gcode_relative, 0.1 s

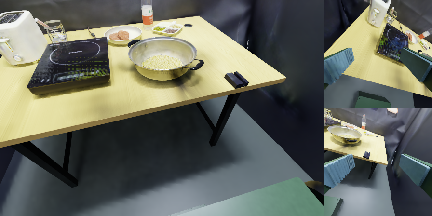R 263 -479 243, 93 -4 -37, 9 -95 31, 86. L 541 369 234, 76 -1 -65, 30 -88 36, 86. Base. Head -14 47. Camera 144 -17 389, 66 -16 -74, -25 -97 -1

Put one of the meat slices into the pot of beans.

M100 (base) 5.1 1.6 0.0
